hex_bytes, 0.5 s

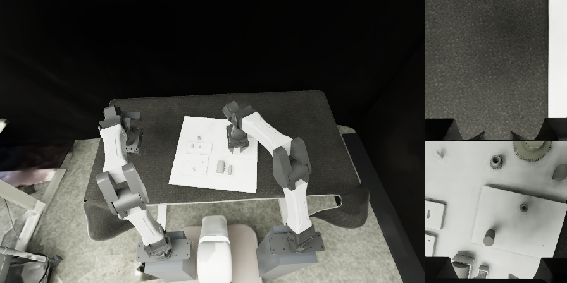R 81 911 542, -6 98 21, 99 4 10, 33. L -343 858 507, 4 93 37, 100 0 -9, 33. Camera 996, -2 84 55, 100 3 0

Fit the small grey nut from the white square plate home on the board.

9C398390684492262B90A8008008008008008008CB
